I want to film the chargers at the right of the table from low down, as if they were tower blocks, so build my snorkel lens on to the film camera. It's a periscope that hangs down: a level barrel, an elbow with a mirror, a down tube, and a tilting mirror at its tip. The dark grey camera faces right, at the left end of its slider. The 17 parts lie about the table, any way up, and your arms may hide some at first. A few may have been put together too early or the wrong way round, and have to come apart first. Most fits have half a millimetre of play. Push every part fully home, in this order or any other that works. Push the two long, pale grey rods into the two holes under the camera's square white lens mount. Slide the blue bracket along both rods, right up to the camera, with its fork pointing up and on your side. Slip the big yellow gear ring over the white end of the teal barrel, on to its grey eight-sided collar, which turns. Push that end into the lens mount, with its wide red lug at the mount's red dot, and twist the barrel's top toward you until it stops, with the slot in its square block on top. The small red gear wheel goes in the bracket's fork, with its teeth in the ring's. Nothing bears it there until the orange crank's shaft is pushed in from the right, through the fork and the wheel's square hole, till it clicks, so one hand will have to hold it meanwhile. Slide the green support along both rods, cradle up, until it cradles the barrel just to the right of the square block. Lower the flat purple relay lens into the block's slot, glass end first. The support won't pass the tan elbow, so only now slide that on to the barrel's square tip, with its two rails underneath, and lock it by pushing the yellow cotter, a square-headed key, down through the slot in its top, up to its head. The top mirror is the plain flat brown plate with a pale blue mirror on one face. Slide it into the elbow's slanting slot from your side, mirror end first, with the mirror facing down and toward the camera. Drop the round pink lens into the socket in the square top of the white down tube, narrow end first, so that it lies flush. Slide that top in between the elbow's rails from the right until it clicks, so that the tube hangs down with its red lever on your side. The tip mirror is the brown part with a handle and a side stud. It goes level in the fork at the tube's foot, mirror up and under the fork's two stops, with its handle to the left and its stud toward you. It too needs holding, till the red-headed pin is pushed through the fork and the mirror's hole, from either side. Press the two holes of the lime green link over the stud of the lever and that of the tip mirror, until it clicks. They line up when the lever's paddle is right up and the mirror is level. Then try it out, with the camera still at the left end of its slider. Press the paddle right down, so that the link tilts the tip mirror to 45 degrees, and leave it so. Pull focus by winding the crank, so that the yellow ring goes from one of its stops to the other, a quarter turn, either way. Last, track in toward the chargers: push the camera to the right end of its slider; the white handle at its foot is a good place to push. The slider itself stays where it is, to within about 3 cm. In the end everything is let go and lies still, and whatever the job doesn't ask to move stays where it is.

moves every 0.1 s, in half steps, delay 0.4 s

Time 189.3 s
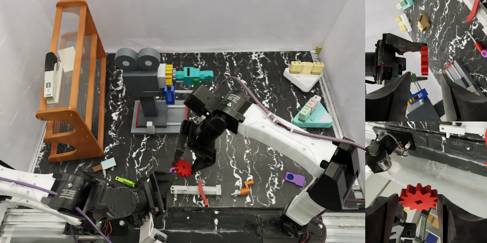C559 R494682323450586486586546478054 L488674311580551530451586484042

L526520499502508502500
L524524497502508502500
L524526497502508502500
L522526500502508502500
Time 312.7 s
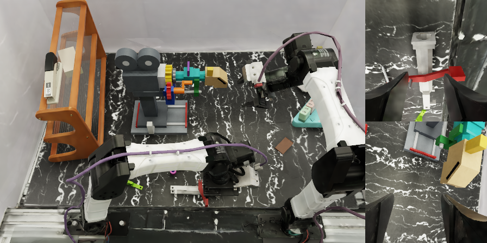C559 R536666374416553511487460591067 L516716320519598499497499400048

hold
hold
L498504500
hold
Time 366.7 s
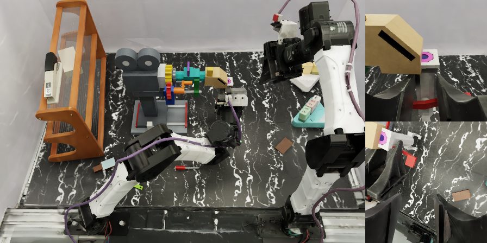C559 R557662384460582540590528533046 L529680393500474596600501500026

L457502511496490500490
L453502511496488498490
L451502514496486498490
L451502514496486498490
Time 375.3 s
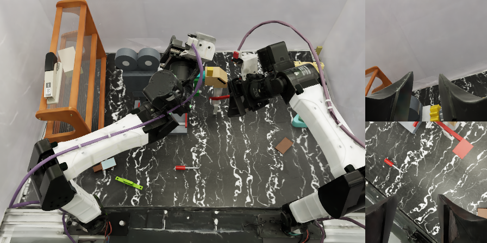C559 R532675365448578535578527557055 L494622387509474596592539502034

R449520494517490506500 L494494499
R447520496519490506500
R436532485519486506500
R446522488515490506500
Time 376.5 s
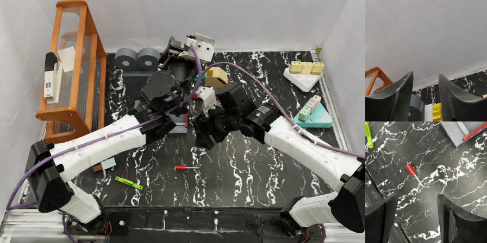C559 R506691351434570527556522580055 L493622386510475596592540501034

R440538501515482504500
R436536503517480508500
R421546497517472508500
R437542495513476505500
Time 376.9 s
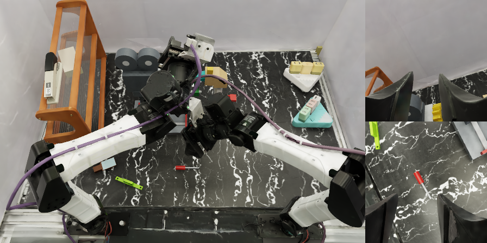C559 R497697347430568522547520586055 L493622386510475596592540501034

R433538495513474507500
R429532496515472510500
R415532494515466512500
R405534493515462512500
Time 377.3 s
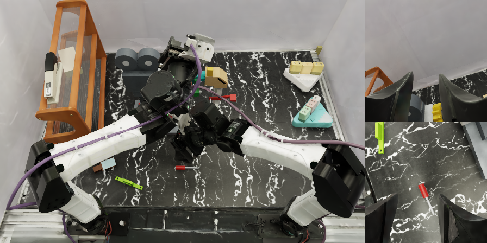C559 R488704345427566517537517591055 L493622386510475596592540501034

R397524500518460514500
R400508505518462518500
R396502508518460520500
R396504508516458520500
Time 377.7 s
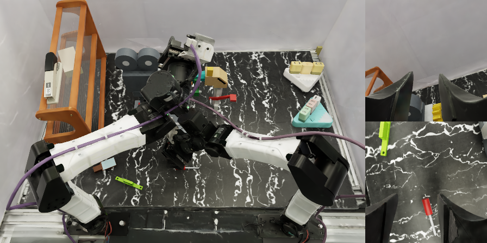C559 R480712343425565509524515596055 L493622386510475596592540501034

R406504507516462518500
R406504509514460517500
R408502508514456515500
R415498510512460515500
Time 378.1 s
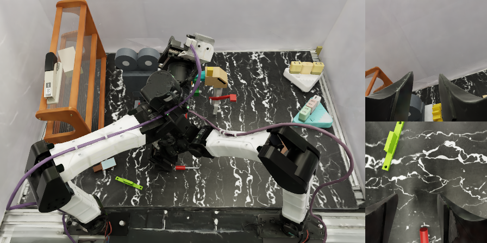C559 R467717343421562498506511599055 L493622386510474596592540501034

R428502508507462509500
R448508502505466506500
R454508503502468504500
R466510502500474502500
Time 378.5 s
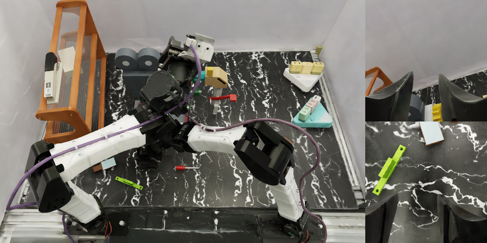C559 R452718346418556488488504599055 L493622386510474596592540501034

R476510501500478500500
R482512502498482498500
R486510502498484498500
R488510503498486498500
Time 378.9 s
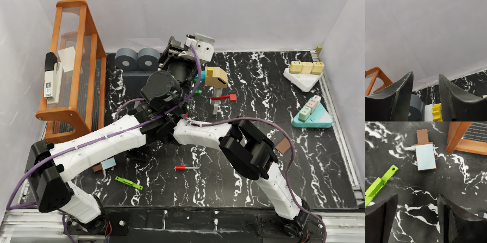C559 R442718348418552478474499596055 L493622386510474596592540501034

R490512503498486498500
R490512503498488498500
R490512503498488498500
R496512500496490498500
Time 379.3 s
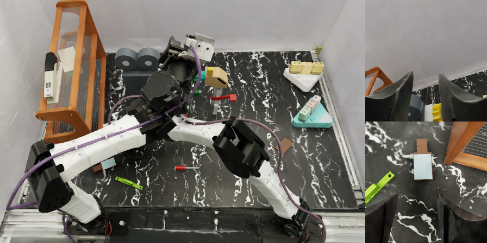C559 R438718349419552472466498594055 L493622386510474596592540501034

R500512498496494498500
R504512498496496498500
R504510500
R504512500
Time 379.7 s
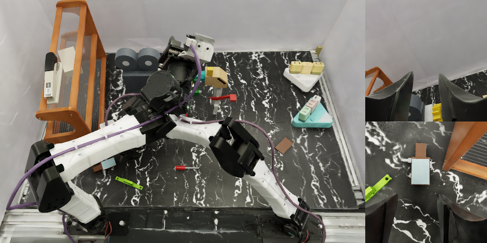C559 R435718349420551469462497592055 L493622386510474596592540501034

R504510500
R504510502
R504510504
R502506504
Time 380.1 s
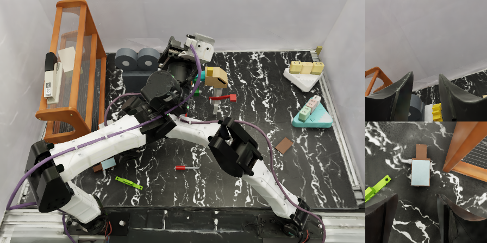C559 R435718349420551467461497592055 L493622386510474596592540501034

R501498506
R499492506
R498492504
R498496502
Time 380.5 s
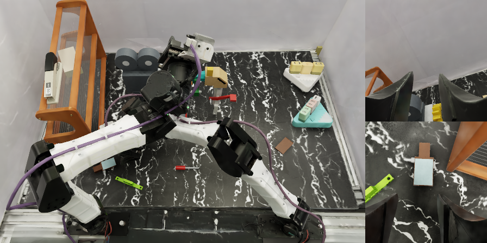C559 R435720348422551465459499591055 L493622386510474596592540501034

hold
hold
R487508491
R474518485498498500500
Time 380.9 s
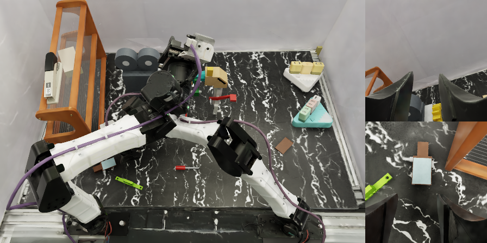C559 R435719349421551466459499591055 L493622386510474596592540501034

R464528480
R462532482
R467528476498500498500
R467518476
R468510482
R470506487
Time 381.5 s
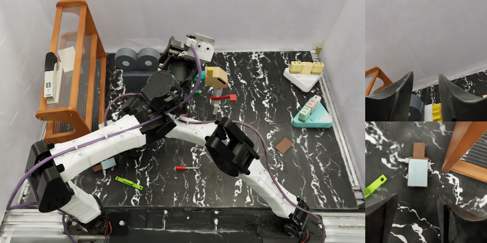C559 R433721350421551466459499591055 L493622386510474596592540501034

R473510489500504500500
R475514489
R475514489
R477514489
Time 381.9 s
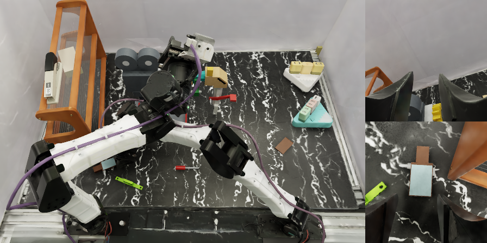C559 R430725347422551463458500591055 L493622386510474596592540501034

R481512490
R483508494502506498500
R487504493502506498500
R487502495502506498500
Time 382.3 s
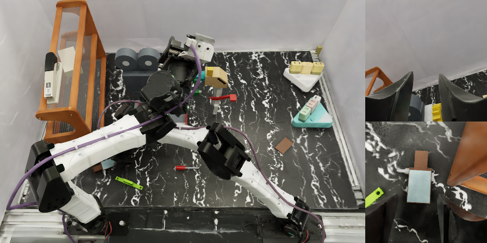C559 R428726346422550463457501590055 L493622386510474596592540501034

R489504495502506498500
R489504495502506500500
R491504495
R494504497
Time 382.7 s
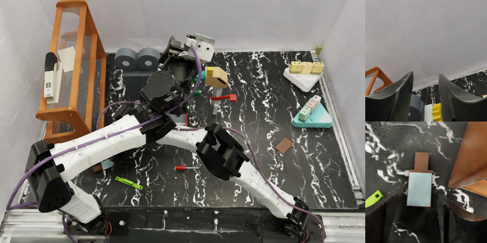C559 R427727346422550463457501590055 L493622386510474596592540501034

R500506500
R504508502
R506508501
R506506499
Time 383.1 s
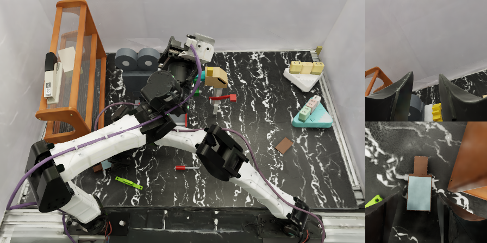C559 R425727345421551465459500591055 L493622386510474596592540501034

hold
hold
R500496502
R500494502
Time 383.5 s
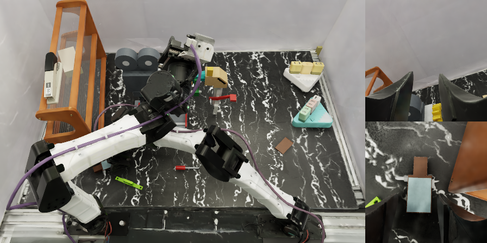C559 R425728345421551465460500592055 L493622386510474596592540501034

R500494502
R500494502
R500494500
R500494500
R500494500
R500496500
R500496498
R498496498
R500496498
R500496500500498500460
R500496500500498500460
R500496500500498500460
R498496498500498500467
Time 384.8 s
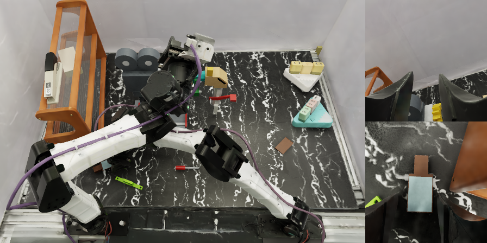C559 R426728345421551465460501592055 L493622386510474596592540501034

R498496498500498500467
R498496498500498500467
hold
hold
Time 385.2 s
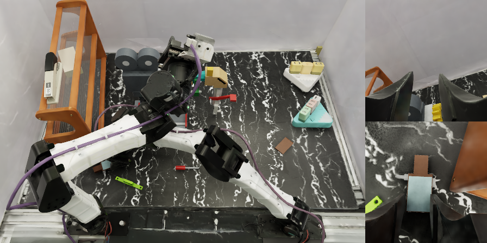C559 R426728345422551465460501592034 L493622386510474596592540501034

R500504498
R500506498
R500506500
R500506500
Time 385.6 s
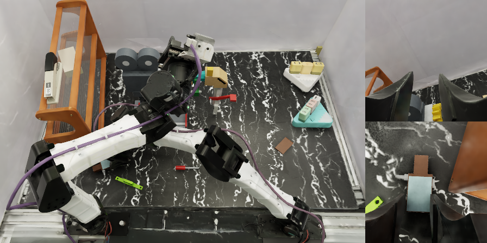C559 R425727345422551465460501592034 L493622386510474596592540501034

R500506500
R500508498
R502506498
R502504500
hold
